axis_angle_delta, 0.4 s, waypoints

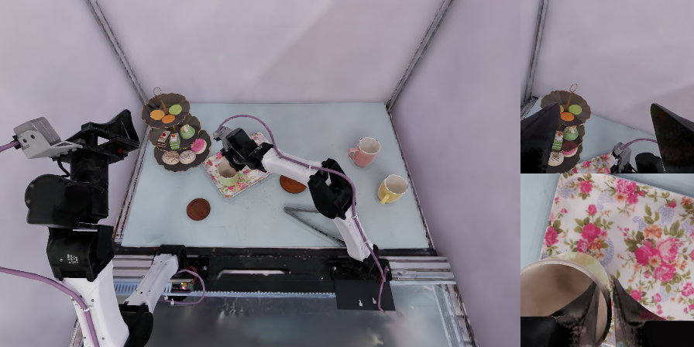R 377 141 91, 47 56 -68, 77 -64 0, 9. L 178 329 553, 95 17 26, 7 -93 37, 83. Camera -176 9 951, 51 2 -86, 1 -100 -2

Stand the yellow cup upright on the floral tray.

right position: -0.1 -0.1 -0.3; rotation: -0.04 0.97 -0.24 0.2; gripper: 2.6
left position: 0.5 0.0 -0.7; rotation: 0.02 0.99 0.12 1.5; gripper: 8.4
